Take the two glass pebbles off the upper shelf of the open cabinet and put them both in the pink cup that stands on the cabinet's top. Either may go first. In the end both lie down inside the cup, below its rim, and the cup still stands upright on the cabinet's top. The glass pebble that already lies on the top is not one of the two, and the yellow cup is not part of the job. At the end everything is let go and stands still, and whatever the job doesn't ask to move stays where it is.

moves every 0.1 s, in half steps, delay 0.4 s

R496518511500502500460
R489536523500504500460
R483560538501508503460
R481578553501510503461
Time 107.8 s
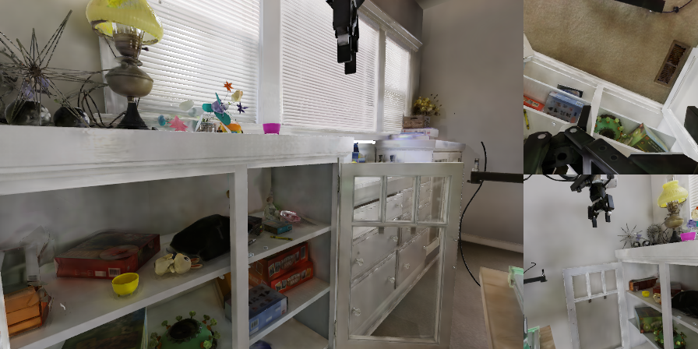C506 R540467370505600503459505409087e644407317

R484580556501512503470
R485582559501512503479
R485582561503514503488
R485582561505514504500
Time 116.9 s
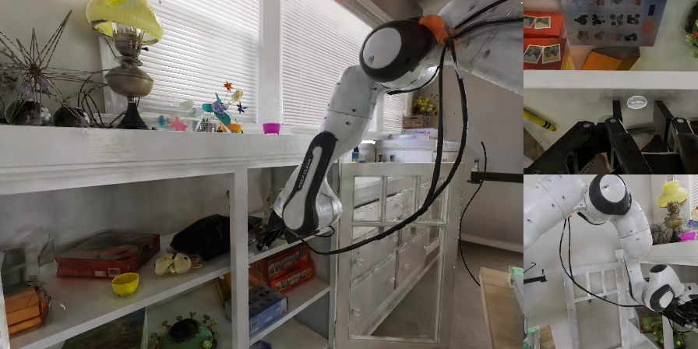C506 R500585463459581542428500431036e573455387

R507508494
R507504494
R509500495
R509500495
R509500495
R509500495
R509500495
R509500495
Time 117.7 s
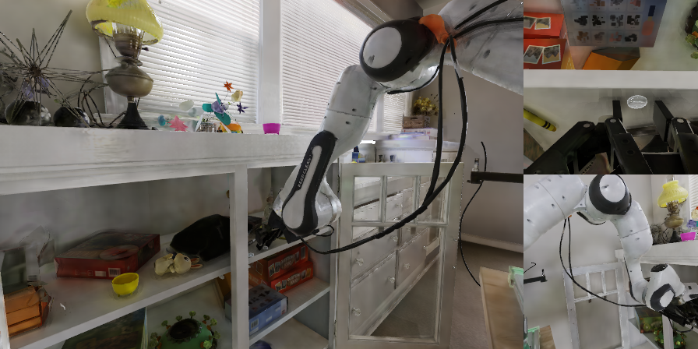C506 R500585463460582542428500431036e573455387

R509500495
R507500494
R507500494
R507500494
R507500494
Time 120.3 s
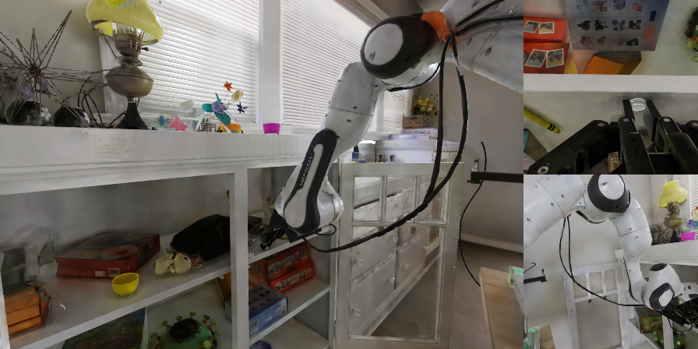C506 R502585463461582541427500431017e573453387

R498482493
R503462488
R525440465498508506490
R548416444494516509490
R567384428489520506490
R578358417486518503490
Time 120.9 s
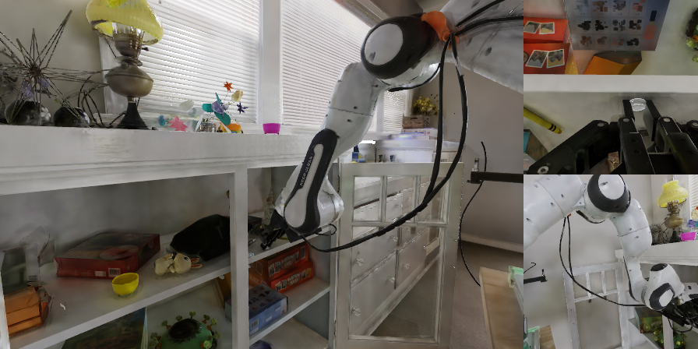C506 R502585463461582541427500431017e574453386

R563374433489512500490
R565364433485508494490
R570360431483508489490
R568344432480504486490
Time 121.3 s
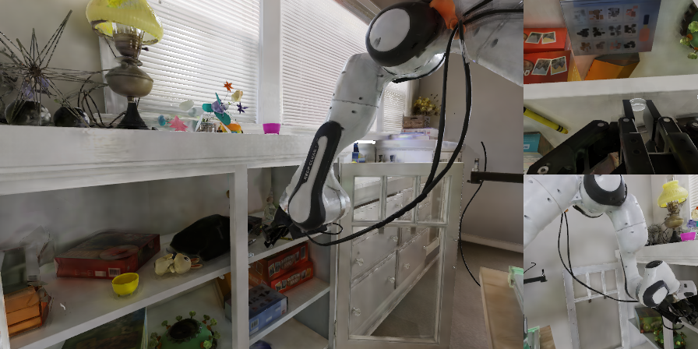C506 R506580458461583541423495437017e576446384

R554370446485502488490
R553360448485500488490
R551354451485498488490
R551342453488496487490
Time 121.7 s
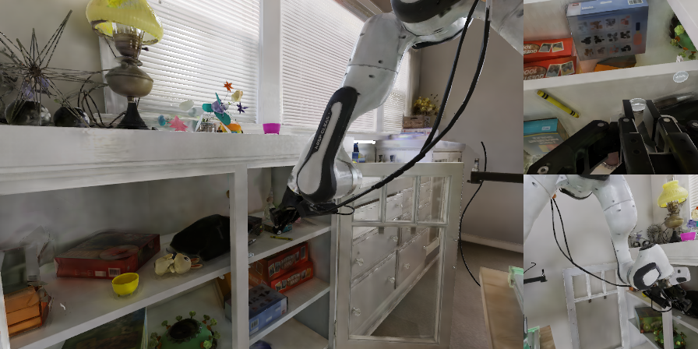C506 R513565450465586537420493440017e583431376

R541370462493496491490
R538362463498494495490
R539358466500492496490
R536344469501490496490
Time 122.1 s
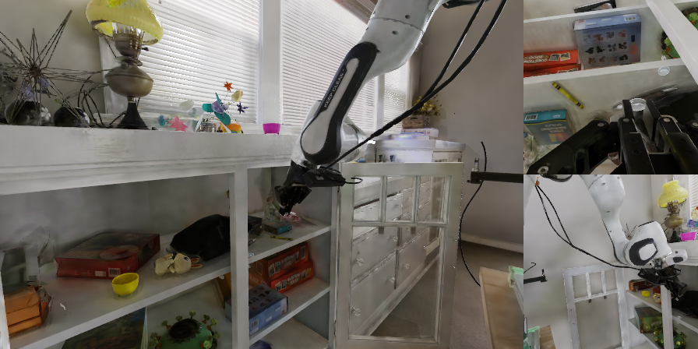C506 R517551445470590530420493441017e592418366

R534328473505490498490
R528318479509490499490
R521318485511490500490
R509320499514490503490
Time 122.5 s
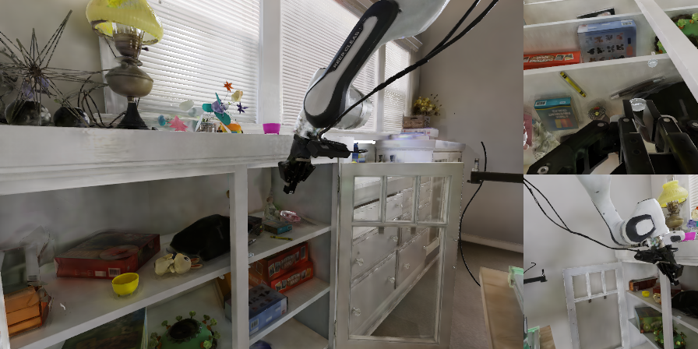C506 R520533442473593526420494440017e602410355

R499326514516490504490
R480338535517490505490
R464348553517490505490
R448368572517492507490
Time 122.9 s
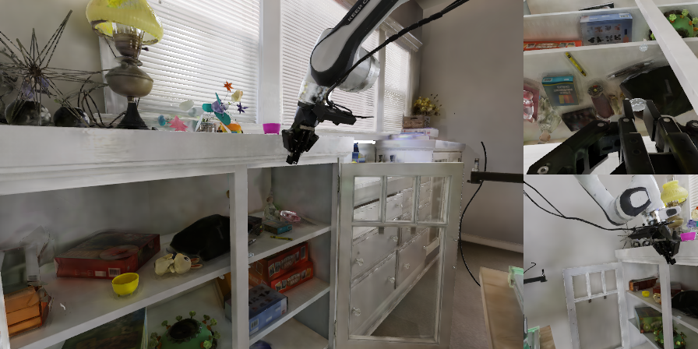C506 R522511439472592527422495437017e613405343

R434384586517492507490
R443418579514494503490
R456446567510496502490
R472466549507496498490
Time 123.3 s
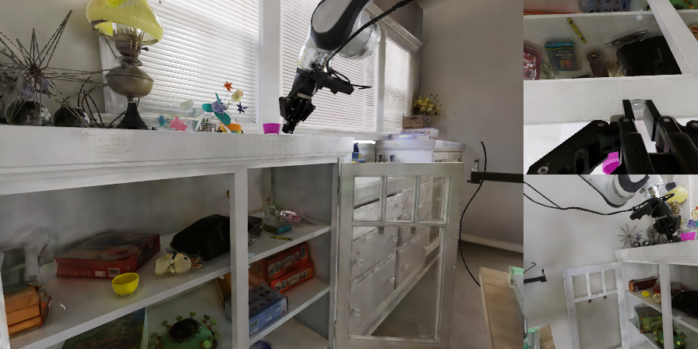C506 R518486443467588533425497434017e618403338

R483470538505496498490
R488468530507496498490
R492466527507498498490
R495466524507498498490
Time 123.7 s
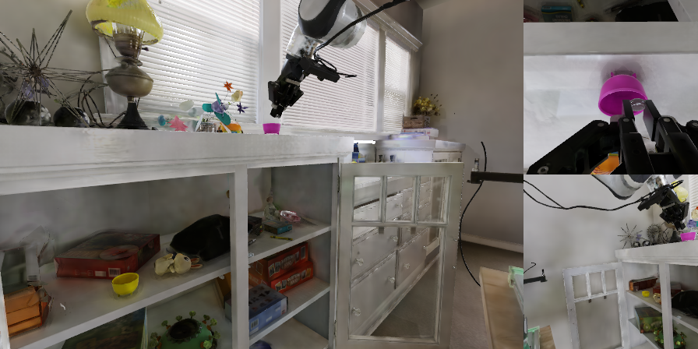C506 R510475452463585537426497433017e614404342

R496468522507498498490
R497472518
R500474515
R504476512
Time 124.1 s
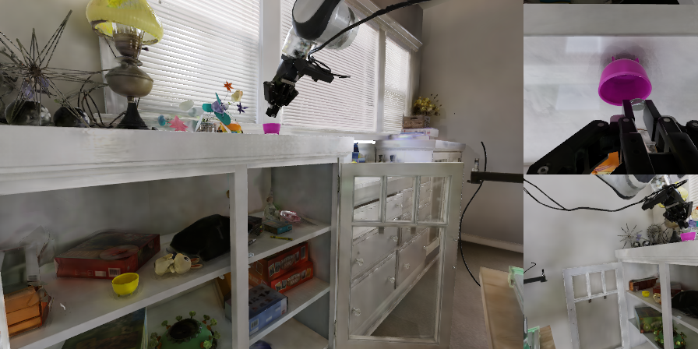C506 R507474455463585538427498432017e611405345

R505478510
R505478509
R505478509
R506480507
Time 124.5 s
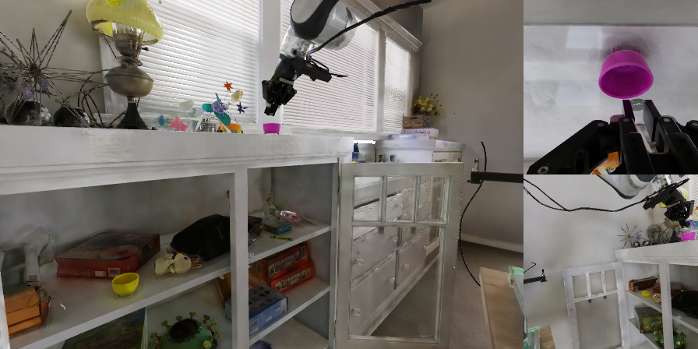C506 R506473456462584538427498432017e611405346

R507486505
R506492500
R505498498
R501500496
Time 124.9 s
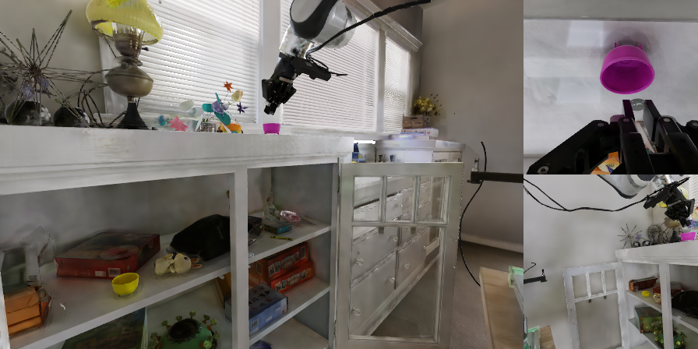C506 R505472457462584539427499432017e610405346

R502500494
R502500494
R502500494
R502500494
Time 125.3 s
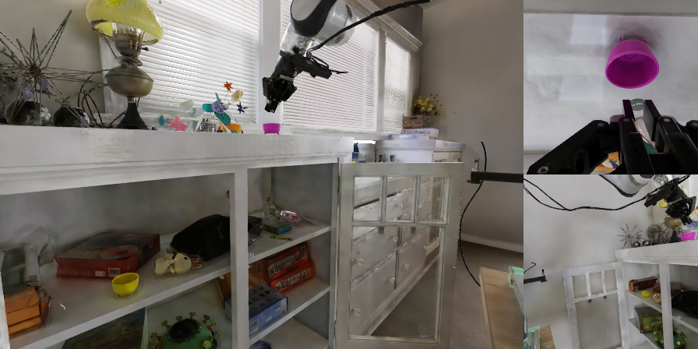C506 R506470458463584540427500432017e611405346

R501500496
R500500496
R500502496
R500502496
R501502496
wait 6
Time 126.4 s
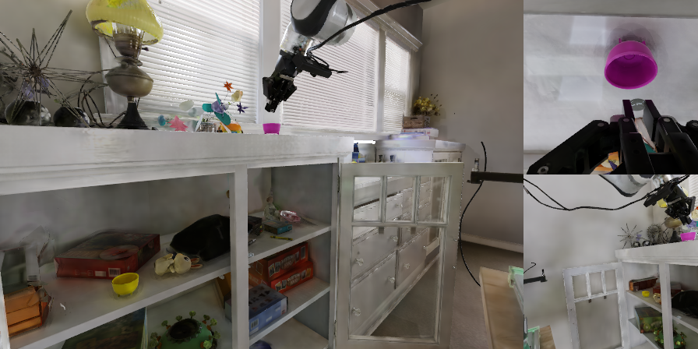C506 R506470458463584540427501431017e611405346

hold
R499514502
R500526504
R500536504
R497538507
R494534509
R492528510
R489524511
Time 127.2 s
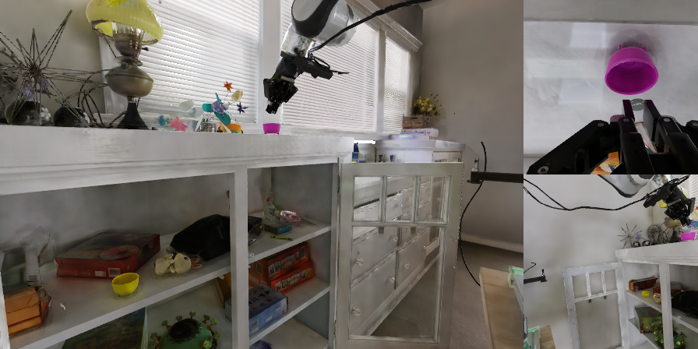C506 R507472457464585539427501431017e611405345

R489522513
R489522513
R487524512
R487518512
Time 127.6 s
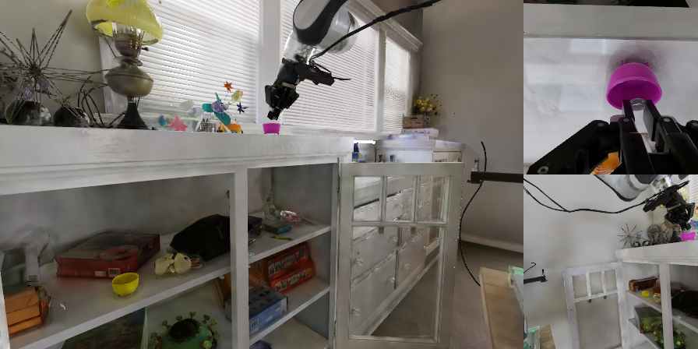C506 R508477456464585539427501432017e611405346

R487512512
R489506513
R489504513
R489504511
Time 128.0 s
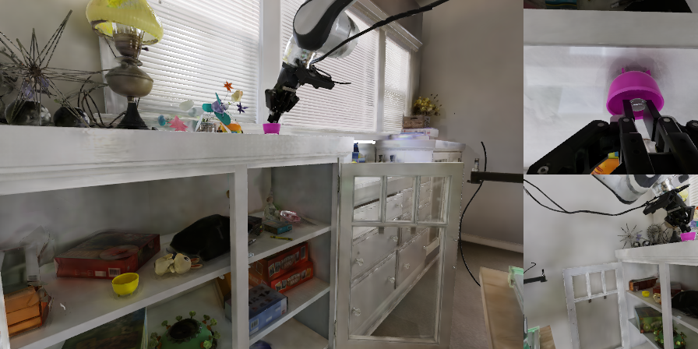C506 R508479456464585539427501432017e611405346

R493504508
R493500506
R497498503
R497496503
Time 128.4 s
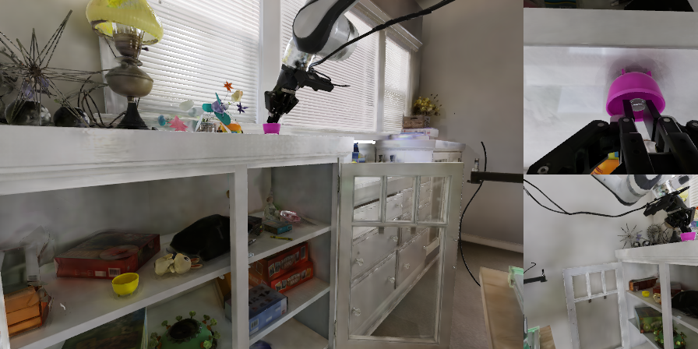C506 R508480457463584540427501432017e610406347

R497494501
R497496501
hold
hold
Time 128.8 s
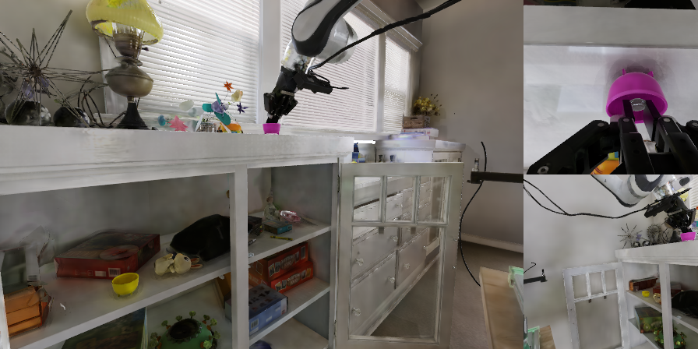C506 R507481458463584540427501431017e610406347

hold
hold
R500500500498500499514
R500500500498500499507
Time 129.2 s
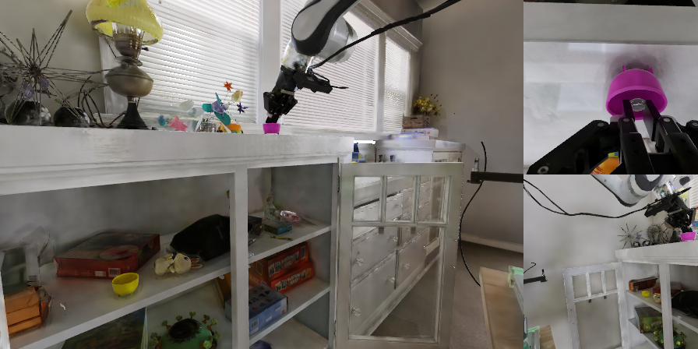C506 R507480458463584540427500431017e609406347

R501498498498500499507
R503498499
R506478496
R509460493
R527456470499498497500
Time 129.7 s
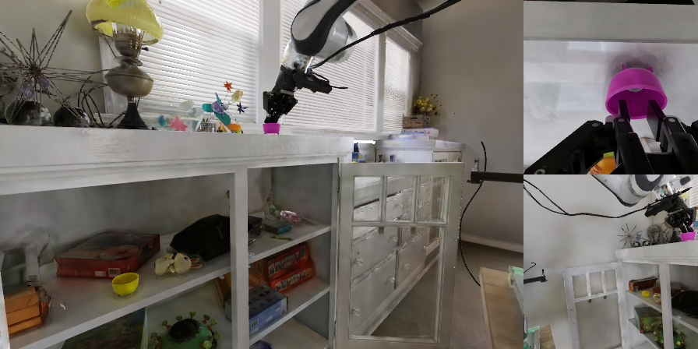C506 R506480458462584540427500431023e609406347

R547458446500496496500
R551470443
R557504432501494492500
R558536424503492488500
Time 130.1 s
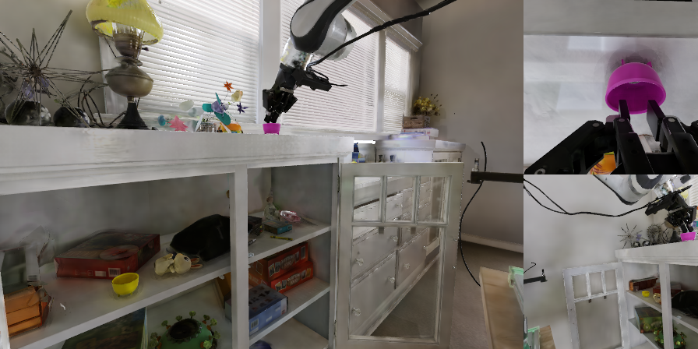C506 R506478458463584540427500431023e610406347

R560562418502488484500
R549552436503492486500
R544556442505490487500
R540562447506490485500
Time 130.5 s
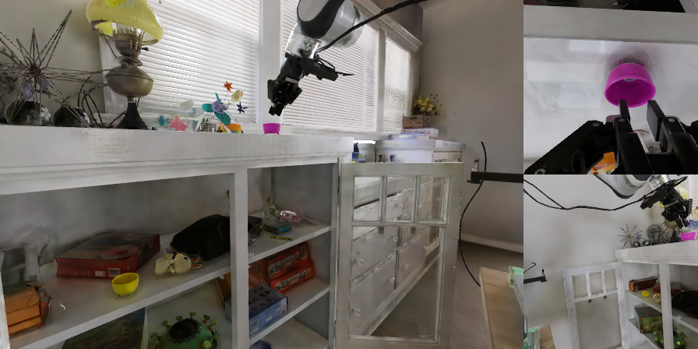C506 R510473454463585539429501430023e613404343

R541574445508488486500
R532584450508486486500
R526590456507484488500
R520594461505484487500
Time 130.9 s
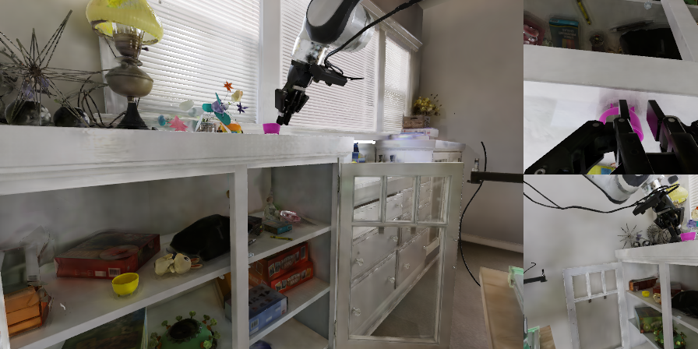C506 R516483445468588535433505426023e617404339

R513566473506488491500
R505570481506488491500
R501576487505486493500
R498590488505484493500
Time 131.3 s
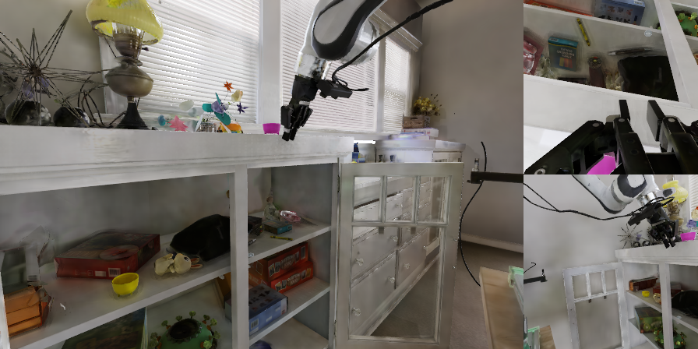C506 R519495439473590533438510422023e617403338

R497572490504486495500
R495576491504486495500
R492578493503484497500
R490588492503482497500
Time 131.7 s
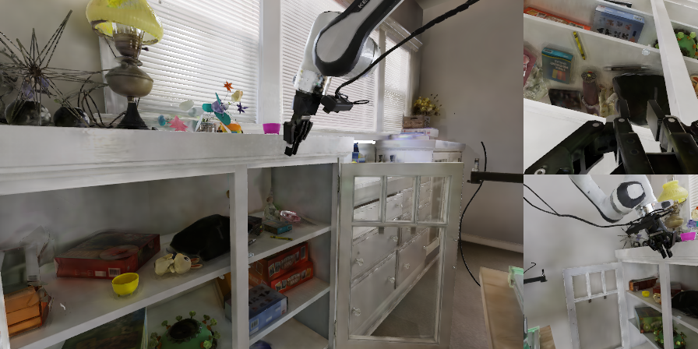C506 R521506436476592531444513418023e615404340

R492568493505486498500
R490574494504486500500
R487576495504484501500
R487588495504482501500
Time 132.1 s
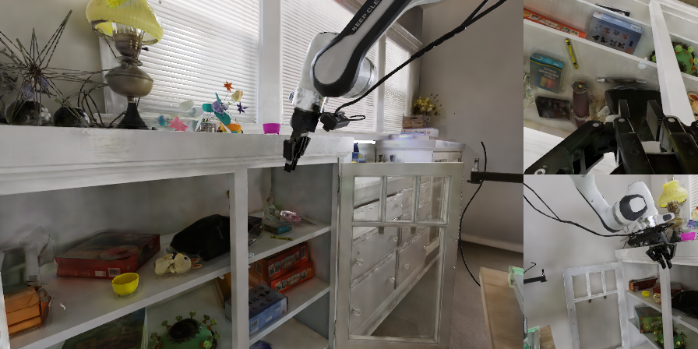C506 R520517435477593529450514415023e610405345

R490568494503486503500
R487572495504486506500
R484576496505484509500
R483584495505480510500
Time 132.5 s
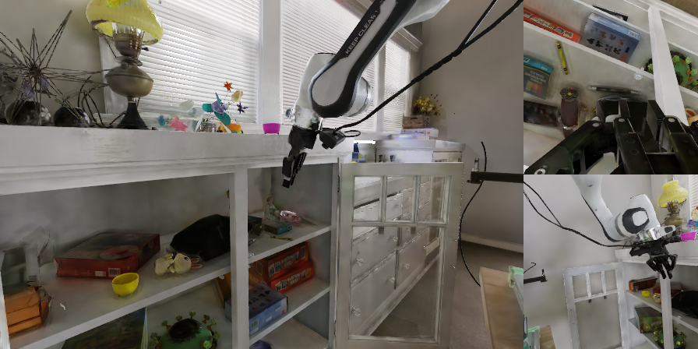C506 R518529435476593528457515411023e605408351

R489566496503484508500
R487570501504484512500
R481572505506484517500
R473580509506480522500
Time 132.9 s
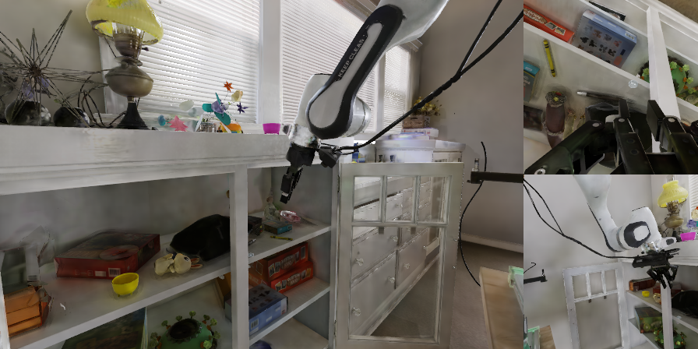C506 R516540435473593526464516408023e599411357

R480562507506486517500
R471564514500486522500
R458560520498484527500
R447558524496482531500
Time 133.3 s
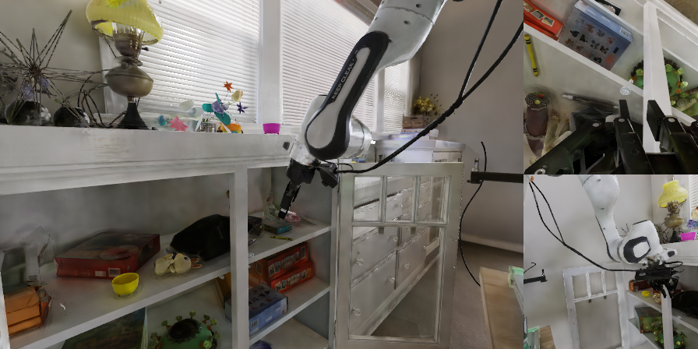C506 R515550435469592525470515406023e596416364

R440558537495484535500
R437552540493486534500
R433540538491486533500
R437526533493488529500
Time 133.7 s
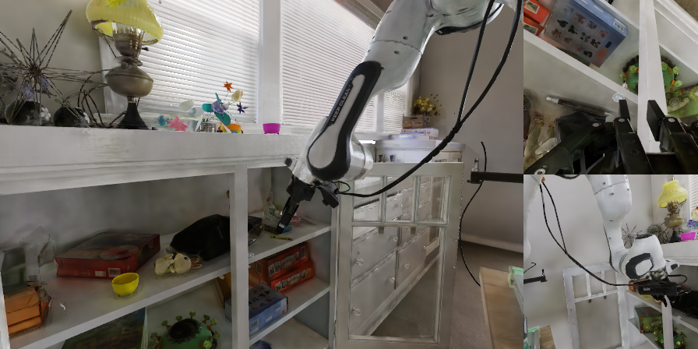C506 R512562436459589521478513403023e597426380

R443512529494490526500
R451504521495490519500
R457498515496490516500
R463492511497492514500
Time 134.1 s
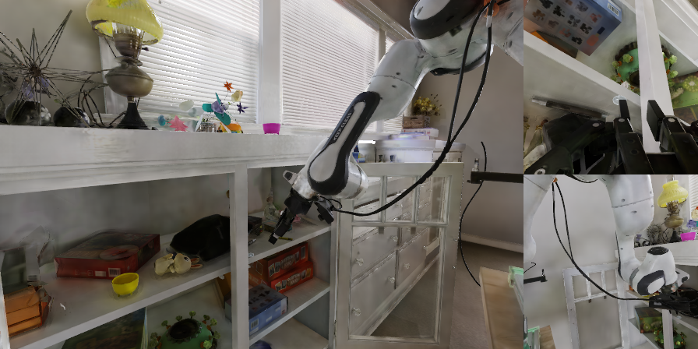C506 R506571441447584514484506401023e604439396

R468492509497492512500
R474492507497492512500
R476492508496492509500
R478490506496492509500
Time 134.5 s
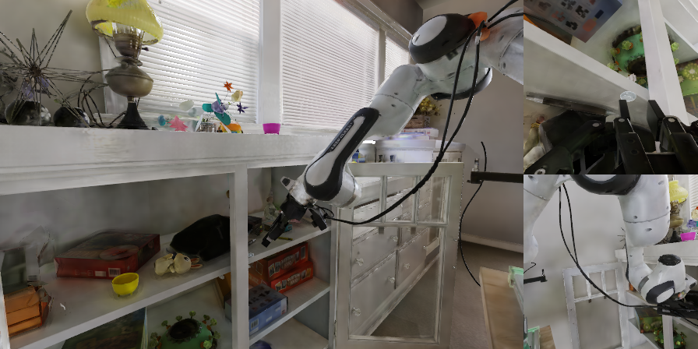C506 R501575445441580510487502401023e610450404

R481488503499494508500
R487484501500496506500
R489484496500496506500
R492482493
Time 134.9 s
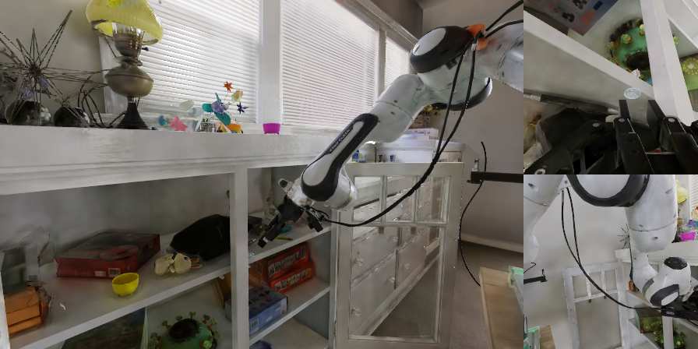C506 R498576446438578506490500400023e612456407

R492480493
R496480494
R498484495
R500490494
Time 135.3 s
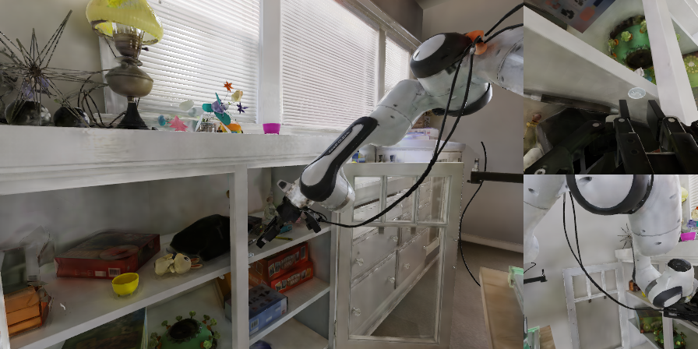C506 R497577447437577505491500400023e613458408

R501496492
R501500492
R501500492
R502500494
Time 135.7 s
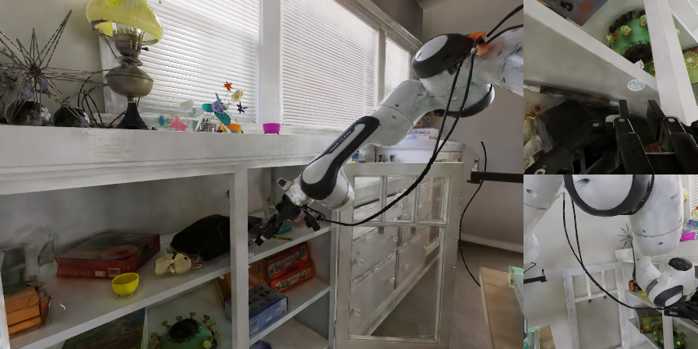C506 R496575447435576505493500400023e615459408

hold
hold
R501496503
R501496503
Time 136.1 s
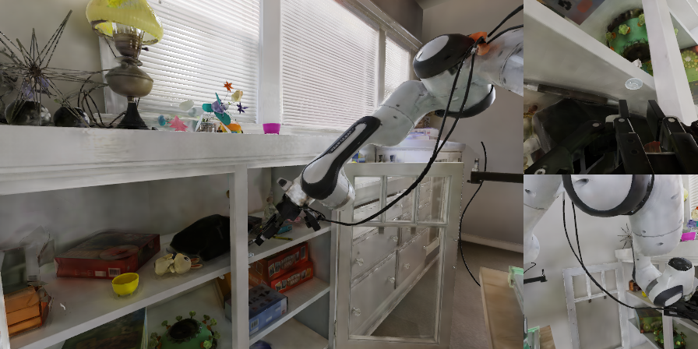C506 R496575447435576504493500400023e616459408

R501496503
hold
hold
hold
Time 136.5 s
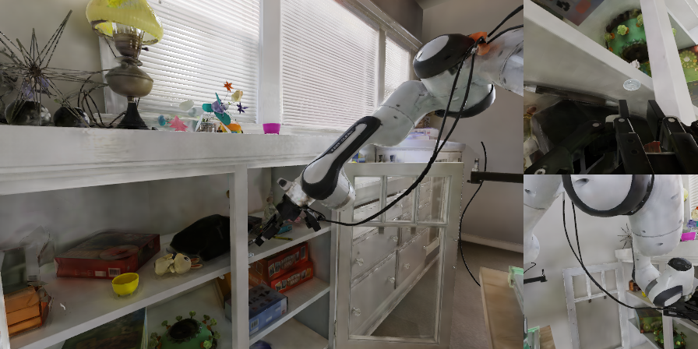C506 R496575446435576504493499400023e616459408

hold
hold
hold
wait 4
R490514498501500498512
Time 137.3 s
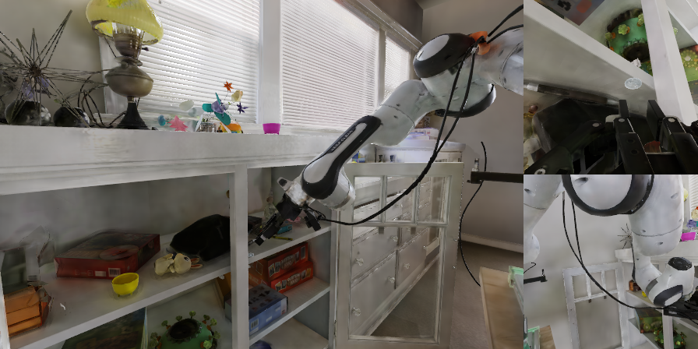C506 R496574447435576504493499400023e616459408

R477528497501500498512
R477528499501500498510
R471536503
R468540509
R469544514
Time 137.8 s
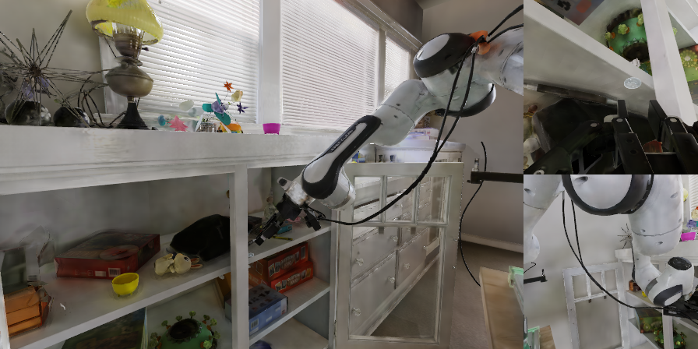C506 R496574446435576504493499400026e616458408

R468544515
R473540515
R474538516
R479538515
